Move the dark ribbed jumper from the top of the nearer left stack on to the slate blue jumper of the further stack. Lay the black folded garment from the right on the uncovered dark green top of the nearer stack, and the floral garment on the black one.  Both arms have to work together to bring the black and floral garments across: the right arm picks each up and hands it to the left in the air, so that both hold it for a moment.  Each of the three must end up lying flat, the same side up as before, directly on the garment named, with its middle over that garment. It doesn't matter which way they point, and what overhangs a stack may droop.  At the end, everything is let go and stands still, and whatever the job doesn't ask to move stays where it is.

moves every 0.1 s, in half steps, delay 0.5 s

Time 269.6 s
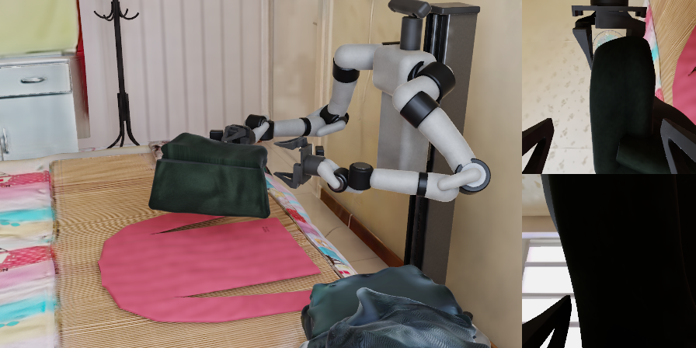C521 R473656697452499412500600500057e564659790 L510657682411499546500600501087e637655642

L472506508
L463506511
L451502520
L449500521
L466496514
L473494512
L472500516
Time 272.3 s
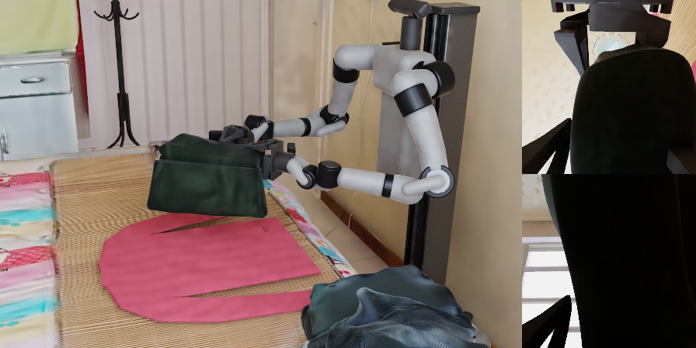C521 R472657699450500413501600500057e564659790 L490657691412498547498600501056e616660648

R508494494 L499506502
R506496494 L500506500
R506494496 L500506500
R508494494 L498504499
R508496494 L499504502
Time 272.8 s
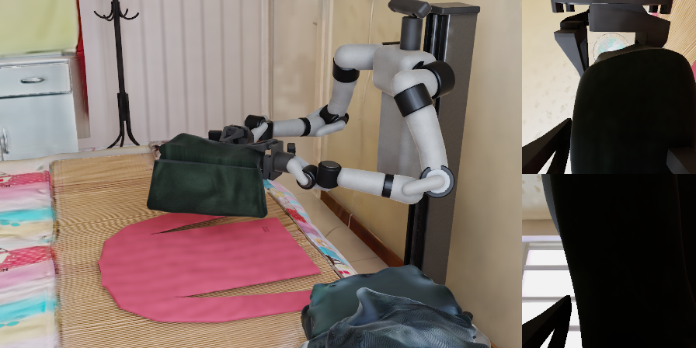C521 R472657699450500413500600500057e564659790 L491657691412498547498600501056e616660648

R506496494 L500506500
R508496494499496502533 L500506500
R506494496499496502533 L499506502
R506494496499498502529 L499506502
R505500497500498500510 L499500502
R503502499
R502504501
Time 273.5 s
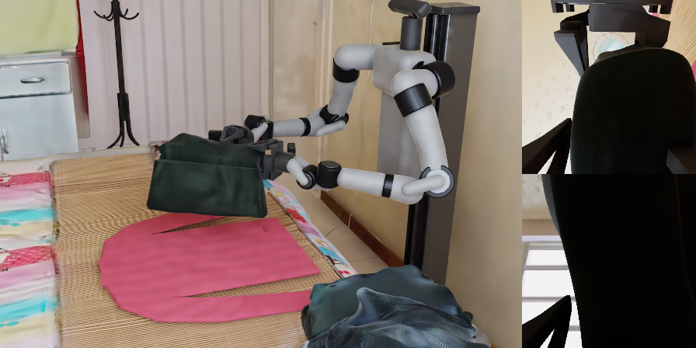C521 R472657699450500413500600500057e564659790 L491657691412498547498600501056e616660648

hold
hold
R505504510
R508504520
R518502542
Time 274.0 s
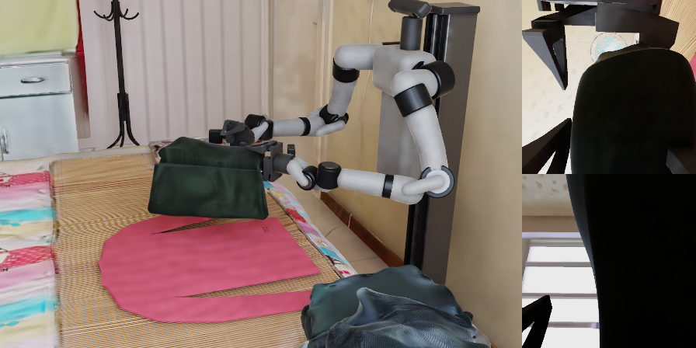C521 R473656698452499412499600499090e564658790 L490659691412499547500600501056e616661648

R523504564
R526506576 L497498489497496501490
R528510574 L495498477497492501490
R524510562 L494496473497490501490
R517518564505508497500 L492488460499486502490
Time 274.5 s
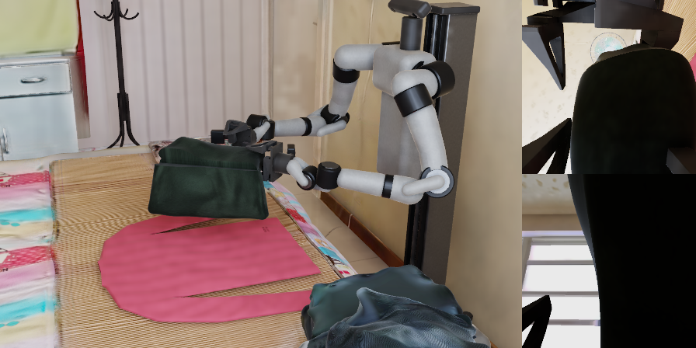C521 R475656699453498412499600498090e566659792 L490659692412499547500600501056e616661648

R514526574505512497500 L490478448501480504490
R510526571505512497500 L488476446501480504490
R507530570504516495500 L488478446499478504490
R498528575503520497500 L486476439499476504490
R494530582503522497500 L484472432499472504490
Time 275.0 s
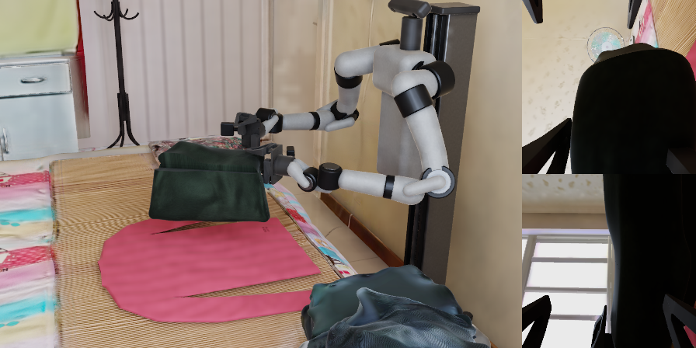C521 R482654714453497412498600498090e575658801 L490661689410501544501600501056e617661649

R492532582504524495500 L484470432501472504490
R491528579503524497500e549520480 L487470437501474504490
R490528583503526497500e547524473 L486470434498474506490e492500499
R492524556503518497500 L491474457498484506490e493496496
R494530557504516495500 L488470458498484506490
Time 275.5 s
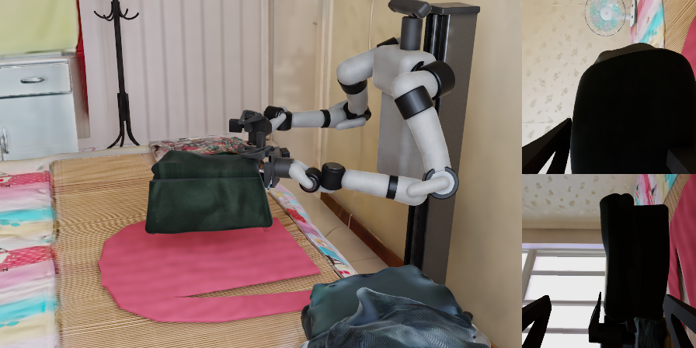C521 R484657731443498418498600499090e587659805 L487660675403502526502600500056e619662649

R491530573504520495500 L486468445498478506490
R489532591504526495500e534516473 L484466427498472506490
R493530561502518494500e523520470 L488468452498484506490
R493528559504518495500 L488468454496484505490
R493530573506522496500 L485470444496478505490
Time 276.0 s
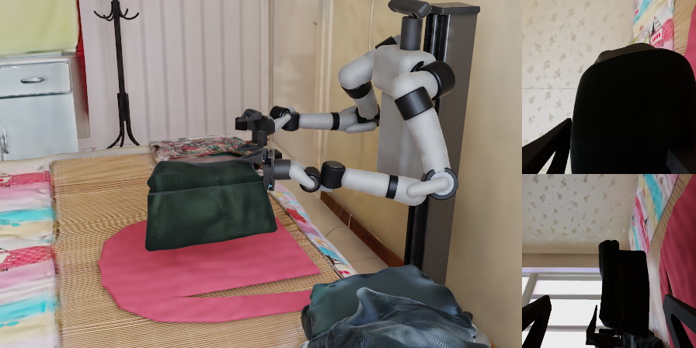C521 R483660745431498428498600499090e597662803 L484658662400503507503600501056e619663651

R490536594506528494500 L484466427496472505490
R494534563502520492500e513514473 L488466454498482506490
R495528566502520494500e511516468 L490464455498482508490
R496528577504522495500 L488468446496478505490
R494530595506526496500 L487468430496472505490e468492496
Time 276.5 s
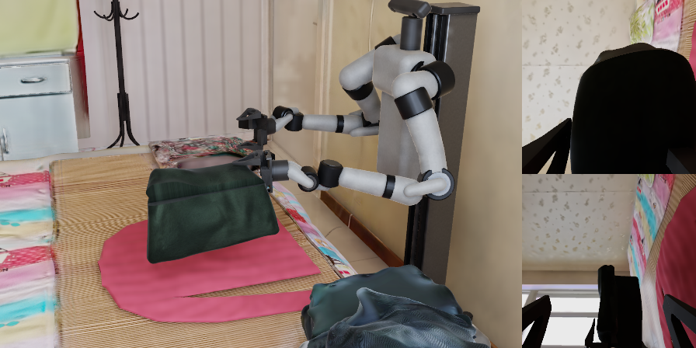C521 R481662758422498437498600500090e601664799 L482657650401503490503600501056e617664653

R502534589504526493500 L495462431496472505490
R512536592502528492500e518514464 L505460439496474507490
R514534591501528492500e516516457 L510464444496476507490
R522538587501526490500 L524472440496472505490
R528536583502526488500 L533472444497472503490
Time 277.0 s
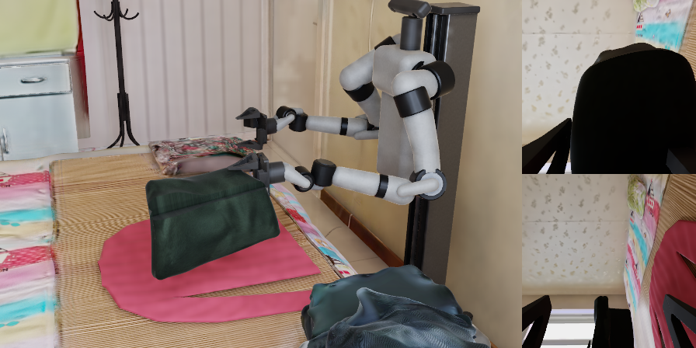C521 R480666772414500449500600500090e605666794 L480655639404504473504600501056e612665655

R533536586502526488500 L540472450496474505490
R522530560501518490500e507510466 L525476468496484505490
R522526562501518492500e500512462 L528480465497482503490
R526530569501522492500 L538478460497478503490
R533532586501526490500 L548474450494472504490
